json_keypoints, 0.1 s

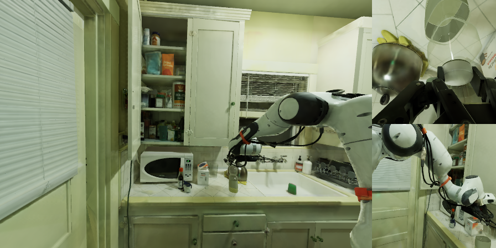R 710 -265 235, 47 -17 -86, 34 94 0, 40. Camera 14 460 585, 91 -40 -5, -40 -92 3
{"arm": {"points": [653.1, -245.0, 339.1, 699.8, -293.6, 235.4, 720.2, -237.4, 235.5]}}

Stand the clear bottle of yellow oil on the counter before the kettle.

{"arm": {"points": [664.6, -258.1, 326.3, 719.5, -289.4, 223.8, 726.5, -270.6, 223.8]}}
